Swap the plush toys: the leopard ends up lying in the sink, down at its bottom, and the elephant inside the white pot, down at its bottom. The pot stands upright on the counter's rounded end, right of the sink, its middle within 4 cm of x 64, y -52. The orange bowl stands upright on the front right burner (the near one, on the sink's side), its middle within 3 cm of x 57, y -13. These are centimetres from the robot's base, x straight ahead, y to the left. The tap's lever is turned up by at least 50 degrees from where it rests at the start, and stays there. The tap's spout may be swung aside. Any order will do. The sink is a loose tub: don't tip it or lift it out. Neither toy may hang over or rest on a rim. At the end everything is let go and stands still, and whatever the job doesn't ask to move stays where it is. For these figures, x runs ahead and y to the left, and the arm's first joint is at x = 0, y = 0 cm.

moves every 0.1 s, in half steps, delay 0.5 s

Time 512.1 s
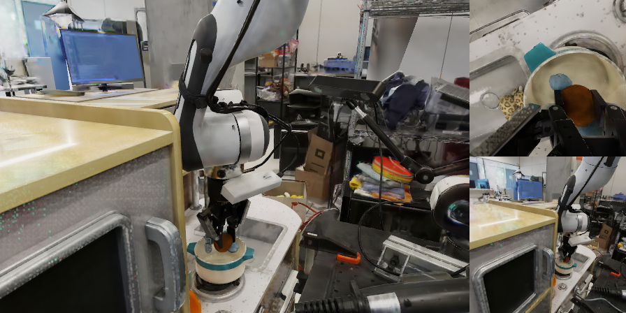C518 R495608413500600499425500434034e533460343

R498520501
R498520501
R498520501
R498518501
R498514501
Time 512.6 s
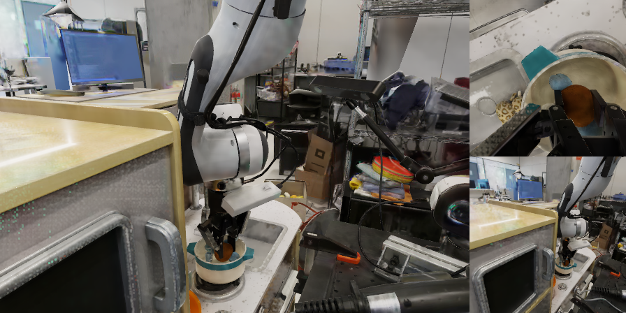C518 R495615413501600499425500434034e531465345

R498508501
R498504501
hold
hold
R498500501500500502520
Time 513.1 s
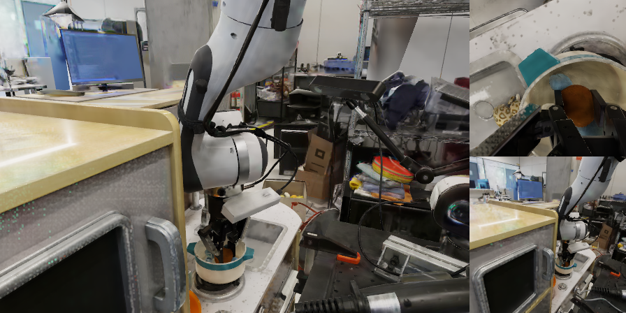C518 R495618413501600499425500434034e530467346

R500500500500500500520
R500500500500500500520
R500500500500500500513
hold
hold
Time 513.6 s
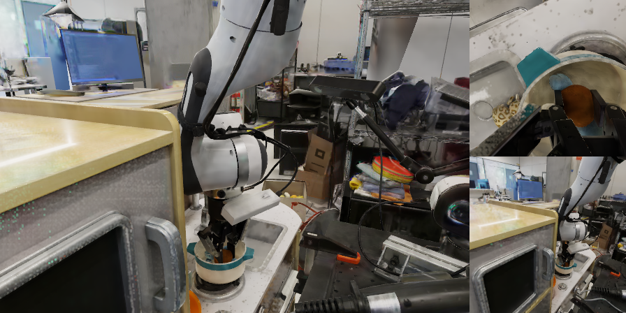C518 R494619413500600499425500434034e530468346

hold
hold
hold
hold
hold
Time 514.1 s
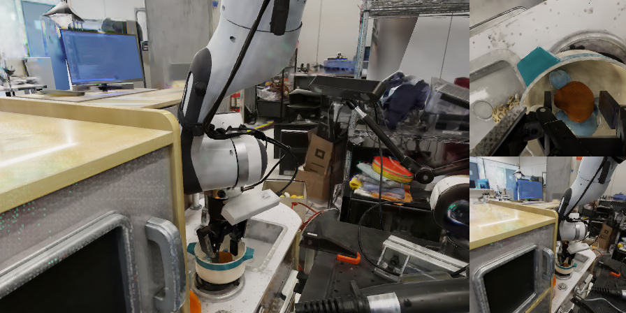C518 R494619413500600499425500434054e531466346

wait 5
R500474498
R503448495
R509410496501498502500
R517376496503498505500
R536394505509498513483
R550424508512498519483
R557460510513498522483
R549484501507498514500
R538492503503498511500
R526492504503498511500
R518490502505498512500
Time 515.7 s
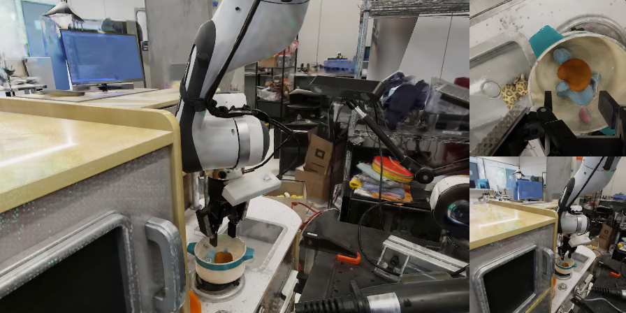C518 R493607418495600504426499433046e533460345

R516488500505498512500
R516486500504498509500
R515486499504498509500
R515486499504498509500
R513486497502498509500
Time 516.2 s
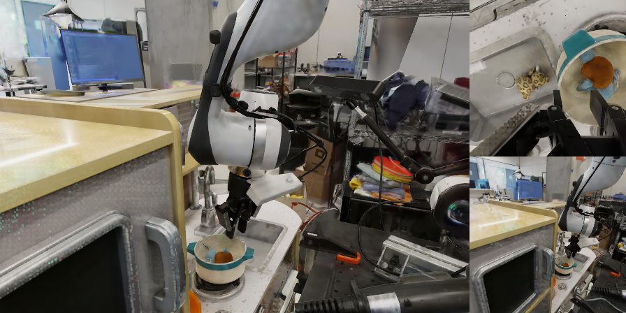C518 R501606422484598512427496432036e541456354

R510486494501500506500
R508486492
R503486486
R500486484
R498486483
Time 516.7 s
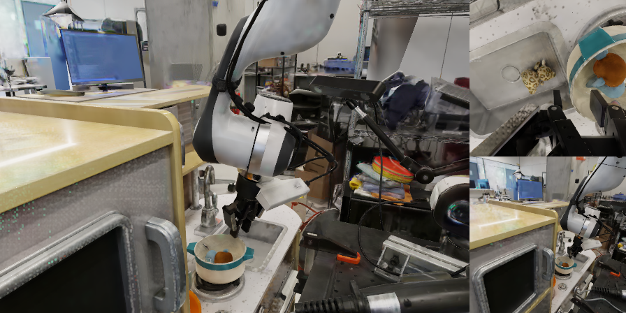C518 R503607425479596516428495431036e546456361

R502486484
R503486486
R505486489
R504490493
R501494496
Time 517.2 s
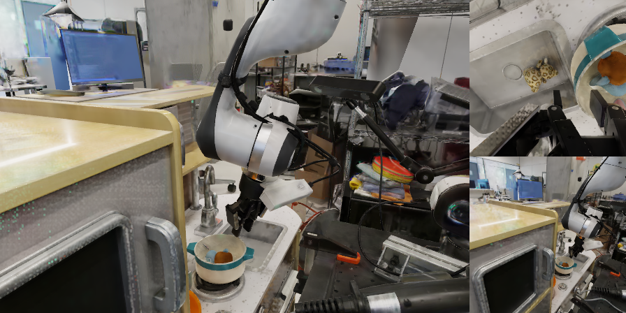C518 R504607425477596516427494432036e549456364

hold
hold
R498504501
R498504501
R498504501
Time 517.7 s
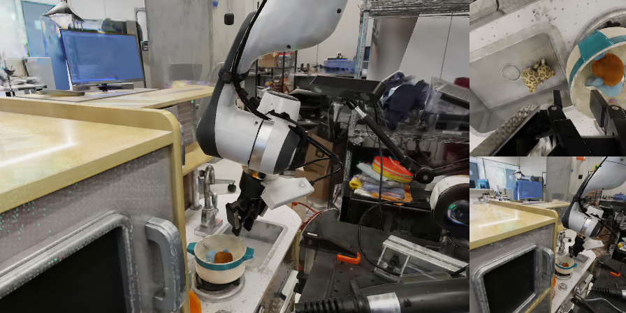C518 R504605424477596516428494431036e550454363

R498504501
R498504501
R498504501
R498504501
R498504501
R498504501
R498504501
R500504502
R499504504
R499504504
R496518507
R494532509
R496530509
R493534511
R493532511
R493526511
R493522511
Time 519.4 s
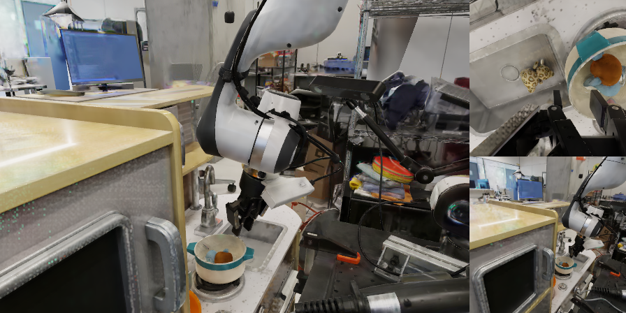C518 R504606423477596515428494431036e549455364

R493520511
R493518511
R495518511
R496518509
R496514509
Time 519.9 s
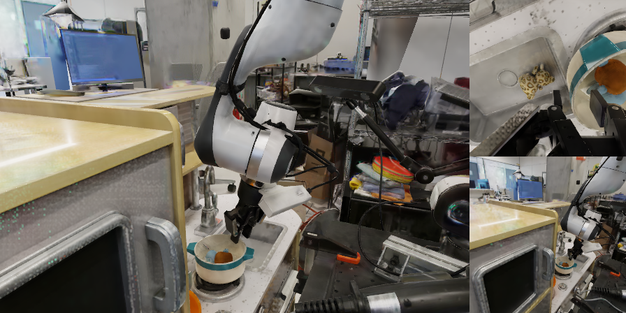C518 R503611424478596514428494431036e548459365

R498512510
R498506510
R498504508
R500500508
R500500508
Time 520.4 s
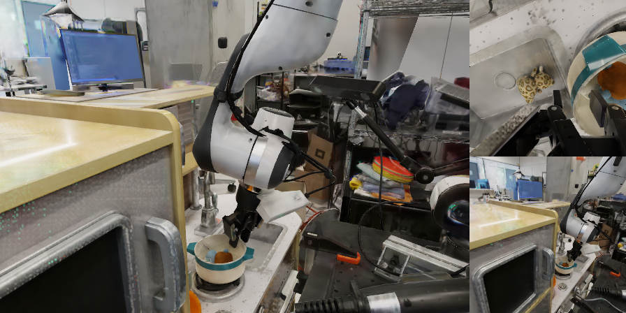C518 R502614424478596514428493431036e547462366

R500500508504500501464
R501500506504500501464
R501500504502500500465
R501500504502500500481
R501500502
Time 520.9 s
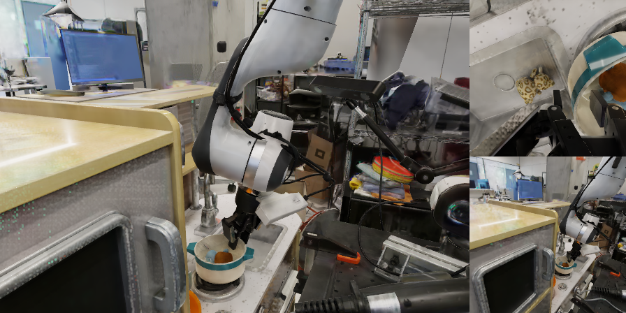C518 R502616425477596514428493431036e547463367

hold
hold
hold
hold
hold
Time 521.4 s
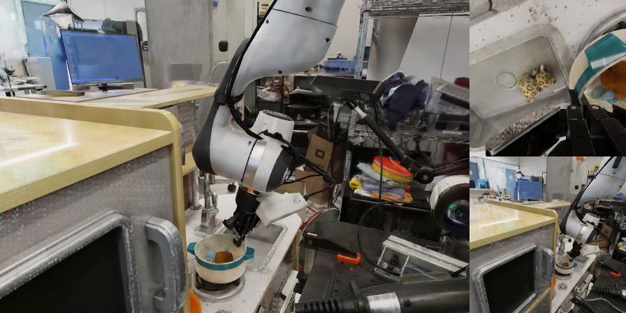C518 R502615425477596515428494431005e548464368

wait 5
R503472503
R507442506500504500496
R524432528500518500496
R539426544498534500496
R536438529494532501496
R545456534493538502496
R550470539493544502496
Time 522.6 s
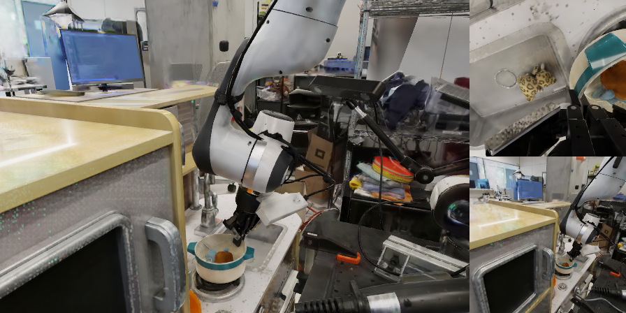C518 R502615426477596516428494431005e548463368

R541480526493536502496
R544484537493540502496
R542488547495544503496
R530490538495538503496
R529494550497540503496
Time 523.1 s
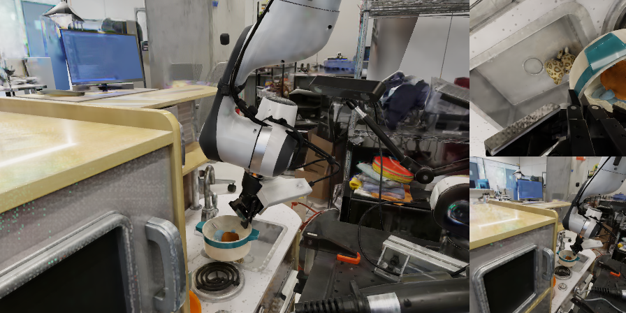C518 R509608437481596522416496446005e546460364

R528496562497544503496
R522496555497536503496
R523498567498538501496
R523498575500542502496
R517496568500538502496
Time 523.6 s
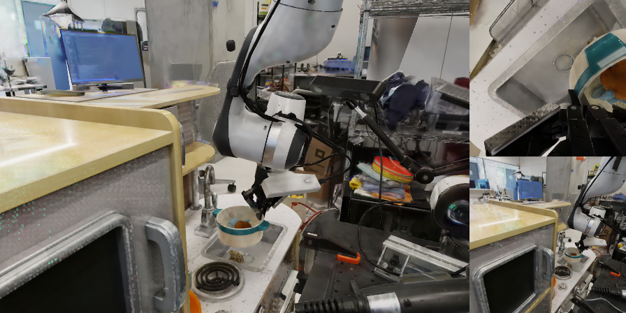C518 R518607445486596524406495466005e545461363

R517496576500538502496
R515496582500540502496
R511494573500534502496
R511494581500536500496
R510494587500538500496
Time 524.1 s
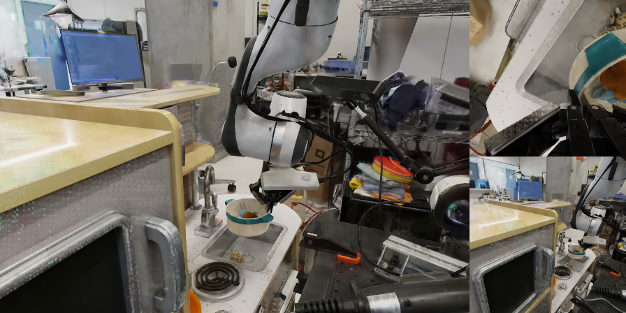C518 R524607455491596526401494487005e542465363

R504492571500530500496
R500492576500530500496
R499492580500532500496
R501490589500534500496
R504490594500534500496
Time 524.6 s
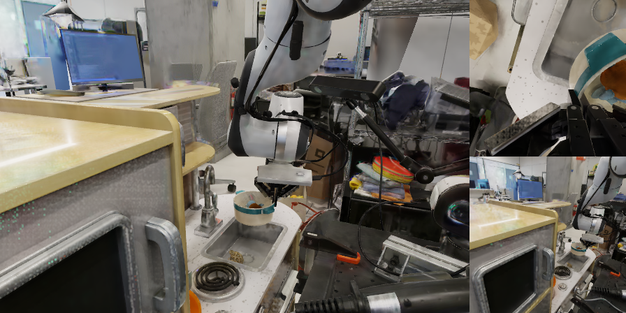C518 R530609468497596528401494509005e540474365

R505494592500532502496
R504498587500532502496
R501508574500528500496
R495514565500522500496
R489510545500516500496
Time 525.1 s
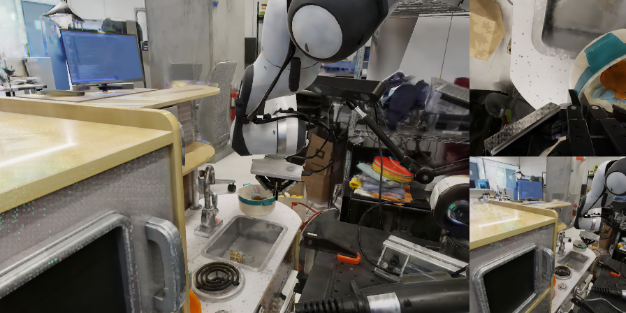C518 R532609481502596528404495527005e540484368

R486512532500510500496
R486510523500508500496
R485504519500508498496
R486500517500506498496
R486498515
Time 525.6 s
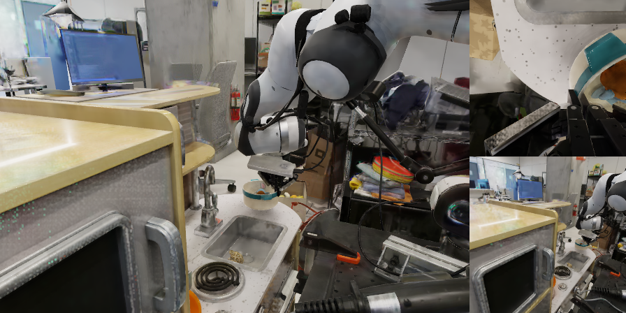C518 R536614494506596526410494543005e545497374

R487496511
R489490512
R489490510
R490496508e512502509
R490496506e512500509
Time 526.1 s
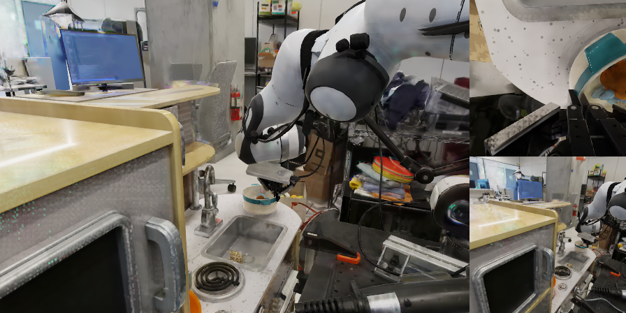C518 R536619496507596527411494545005e548503376

R489498503
R489502502499506504496
R490502500499506504496
R488500497500506502496
R489500495
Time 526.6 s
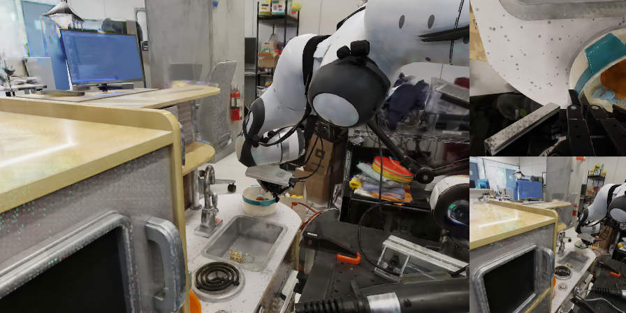C518 R535620497508596527411495545005e549505377

R489500495
R489500495498504501530
R489500495498504501530
R489500495498504501530
R492494500500504502517
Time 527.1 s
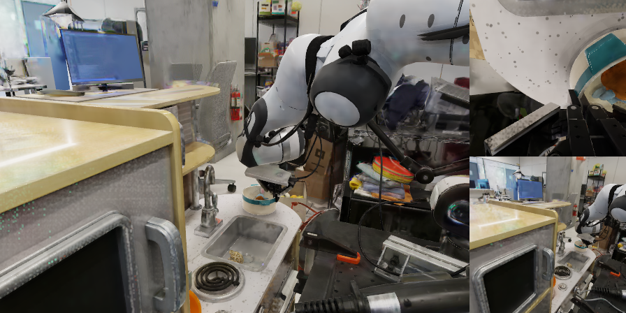C518 R535620498508596528411494545005e550505378

R493488504500502500505
R497488505
R499490504
R503492503
R504494501
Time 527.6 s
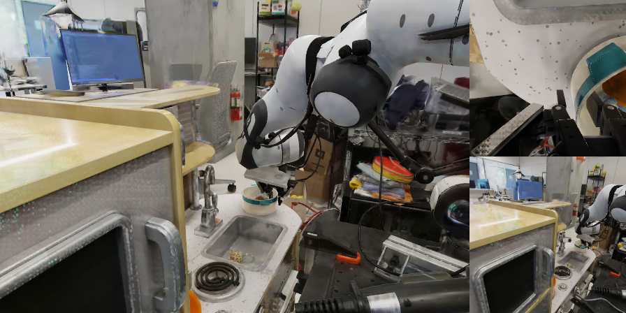C518 R535622497508596526412494546032e550506378

R502498499
R500500498
hold
hold
hold
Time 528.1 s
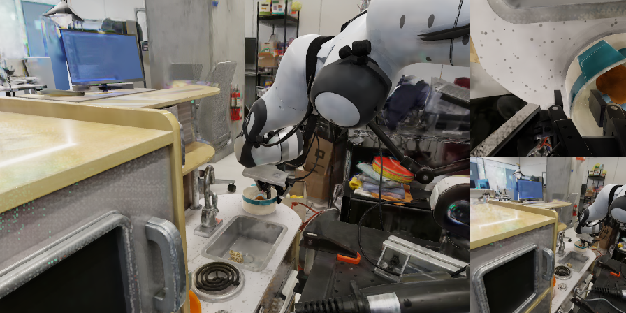C518 R534620497507596527412494547034e550506378

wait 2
R498472489
R497444479
R491410453500496502500
R485386424498492501500
R475404399495482505512
R469436381492474506512
R465468372489468510512
R481490401492476508500
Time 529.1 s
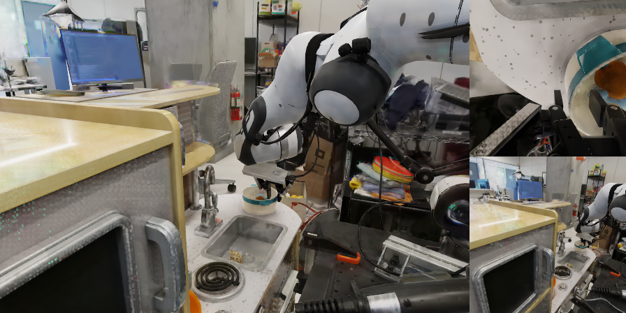C518 R534617498508596527412494547034e549503377

R481496407494474509500
R478496410496472509500
R470494404495468511500
R476490422496476509500
R473486417496474509500
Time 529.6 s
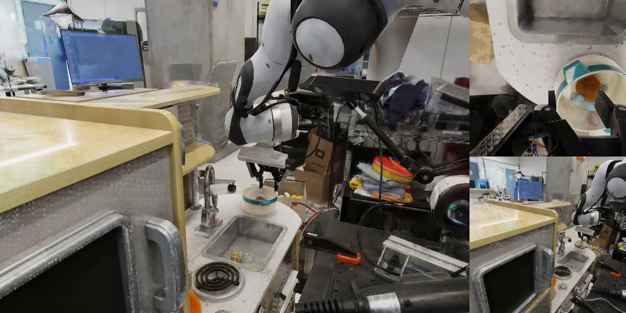C518 R527604484504597524407495537046e541484370

R469484414496472509500
R466486403495468511500
R476486422498476510500
R474486420498474510500
R473486415498472510500
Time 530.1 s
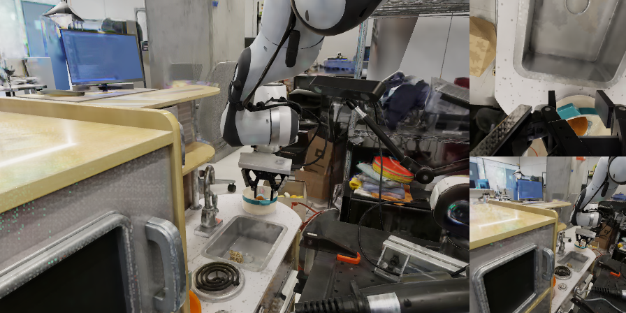C518 R521606471497598519403493522046e540475366

R467488406498468510500
R477486425498476510500
R477486423498476510500
R476484418498474510500
R471486409497468512500
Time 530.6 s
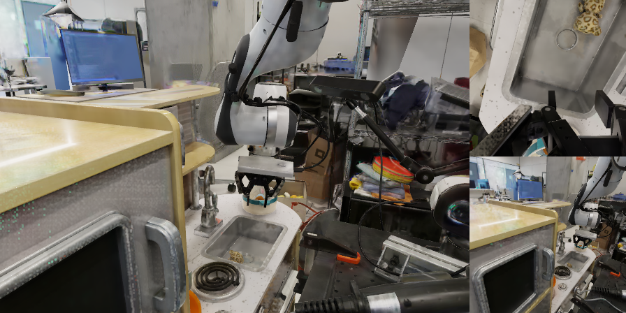C518 R515606458491599514401490506046e541468363

R478486427498476510500
R478484427498476510500e511460482
R477484423498474510500e511460482
R472486411496468509500
R479486425498476508500
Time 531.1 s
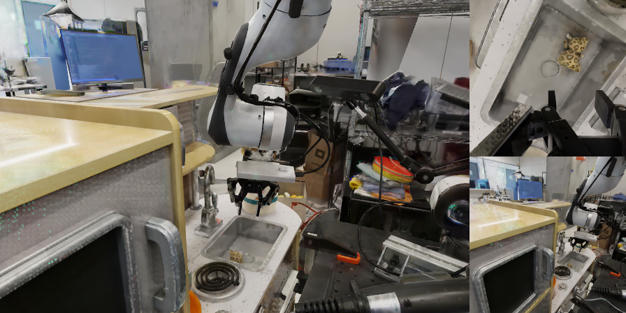C518 R507606443485599507402486488046e542462361

R478486421496476509500
R477486416496472509500
R471486407496468509500
R481486425496476509500
R479486423496476509500
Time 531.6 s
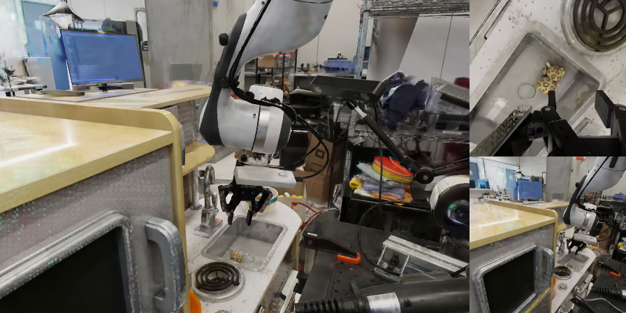C518 R501606430481598500406482473046e542458359

R478486419496474509500
R471486407493470511500
R479486425496476509500
R480484421496476509500
R479484417493472511500
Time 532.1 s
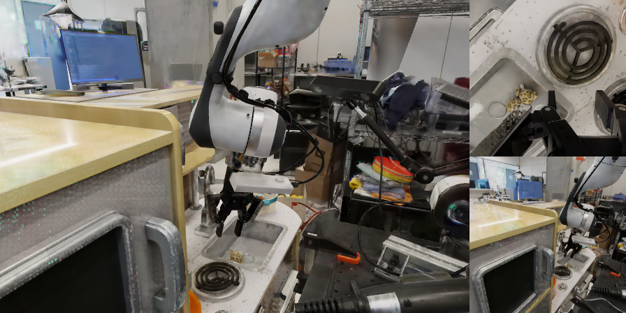C518 R495606419478597494411478460046e543456357

R476486410493470511500
R481484425494476509500
R485484433496480509500
R489486442496482507500
R491486444496482507500
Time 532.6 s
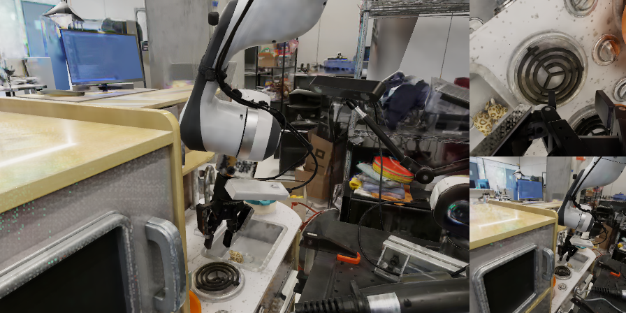C518 R489606407477596487419474448046e543454355

R492486449496484507500
R495486453497486505500
R498486458499488506500
R501486463499488506500
R502486466499488506500
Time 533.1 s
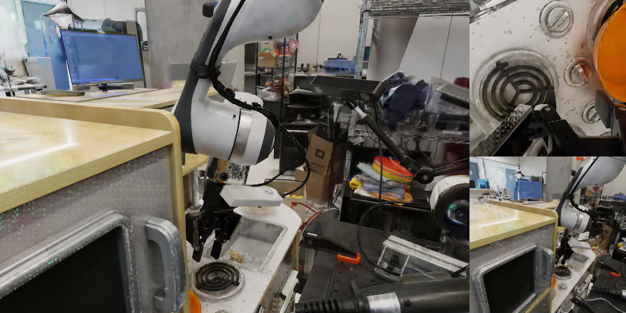C518 R484606396476595481428469438046e542453354

R502486466499490506500
R502486466499490504500e502482484
R505486470499492504500e504482484
R506486477499494504500
R509486481
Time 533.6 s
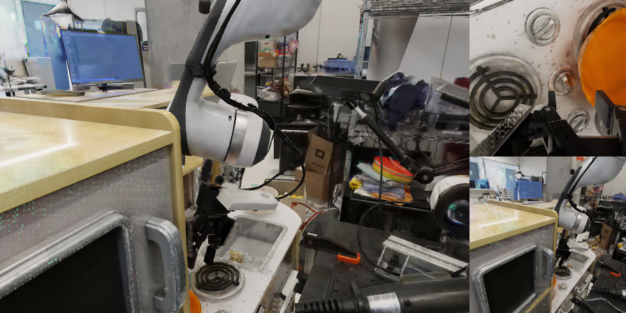C518 R481606390475594477433467434046e542453353

R512486486
R511486488
R511486488
R511488488
R509490490
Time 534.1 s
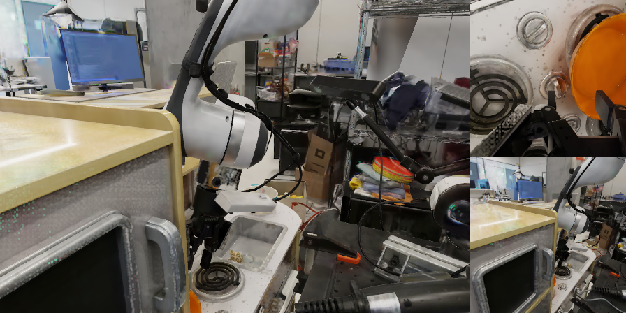C518 R480606387476594475435465432046e542453352

R503494495
hold
hold
R500506502
R500506502
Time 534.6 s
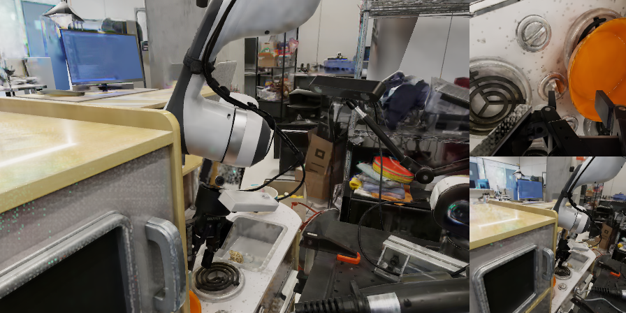C518 R481605386475593475436464432046e542452351

R499506504
R499506504
R497506503
R497506503
R498506501
R498506501
R498506501
R497504503
R497504503
R497504503
R495502503
R495502503
R497500503
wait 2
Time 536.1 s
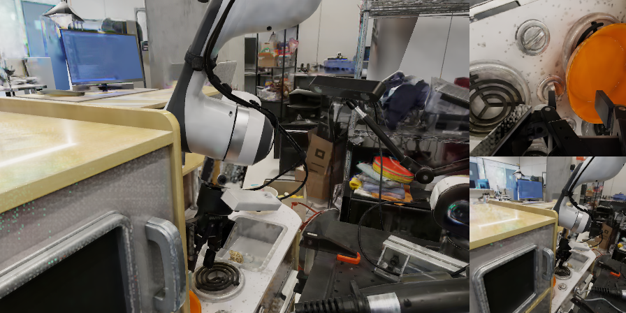C518 R482604385475593475437464431046e543450351

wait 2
R495518495
R488534491
R483548486502500499500
R481556485
R484544488
R484538490
R485530492
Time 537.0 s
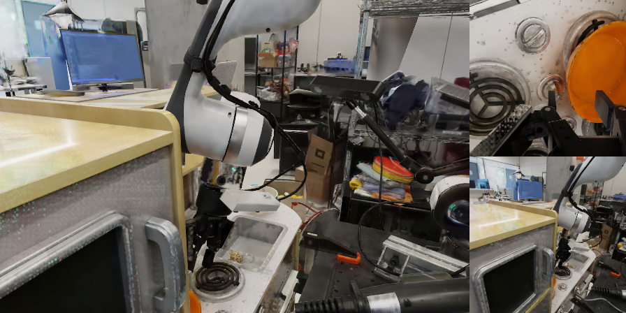C518 R481605386475593475437464431046e542451351

R487520495
R487518495
R489518495
R489518493
R489518493
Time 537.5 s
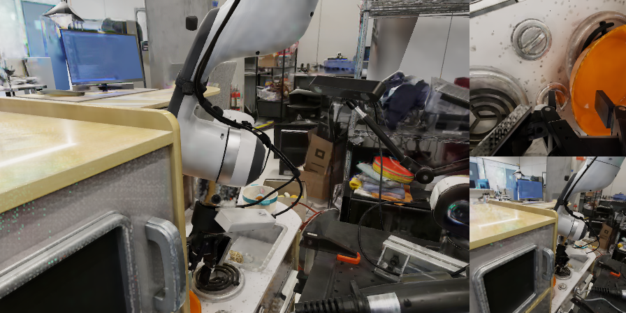C518 R479614383476594476436466431046e538458352

R489518493
R491516494
R493512496
R493508496
R494502499
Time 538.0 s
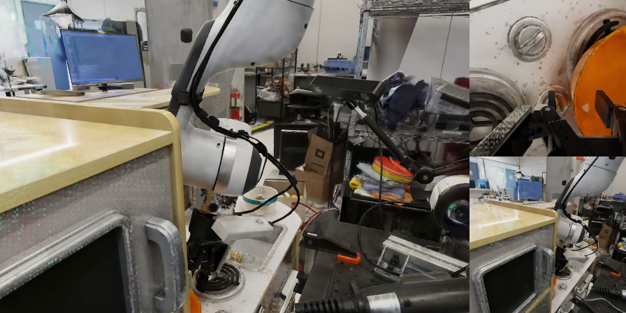C518 R478617383476594476436466431046e537461353

R494500499
R495498497
R497498497500500500460
R497500497500500500460
R499500498500500500460
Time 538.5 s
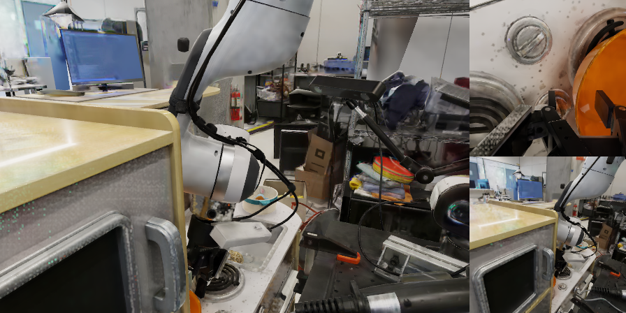C518 R477619382476594476436466431046e536463353

R499500498500500500470
R500500498500500500486
R500500500500500500495
hold
hold
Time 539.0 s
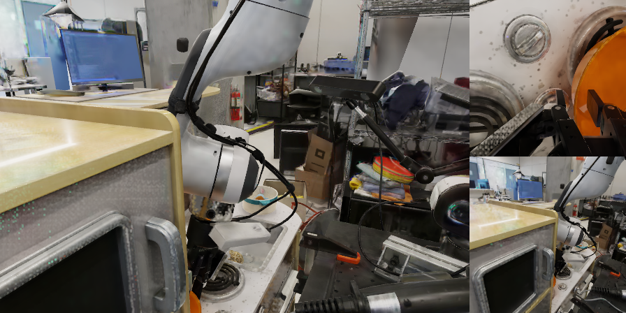C518 R477619382476594476436466431022e536463353

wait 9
R502468500
R502436500
R515406522
R532382539
R551396553
R564422561493502496497
R564452552491502496497
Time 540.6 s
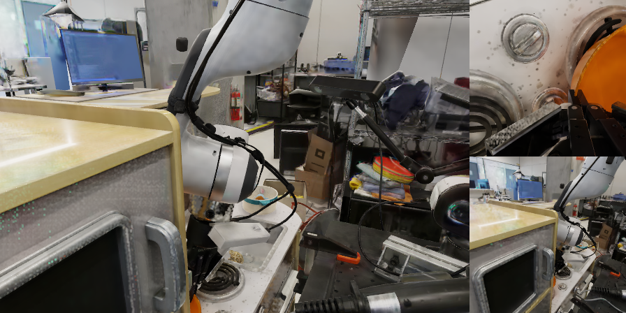C518 R476619382475594476436466431003e536462353

R563474554491500496497
R560484558491498496497
R548486549493498496497
R544486556494498499497
R542488564494496499497
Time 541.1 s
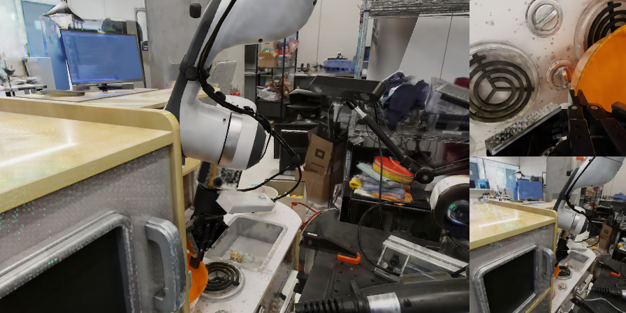C518 R480606393474594479437467430003e540454352

R530490546494496499497
R533492553494496499497
R535496558494496499497
R537506560494496499497
R540514563494496499497
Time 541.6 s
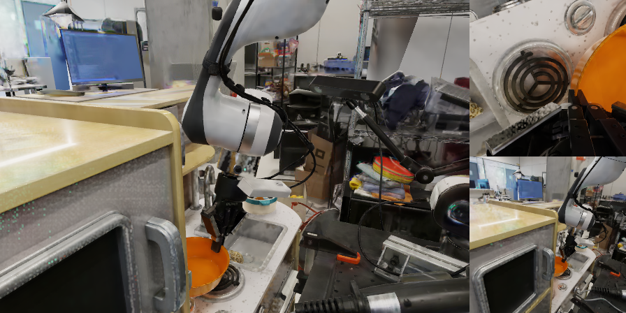C518 R490605404475594478435467432003e544454357

R533528551495496497497
R525540541493496496497e497546530
R513532524495496497497
R505534514495496497497
R501532506
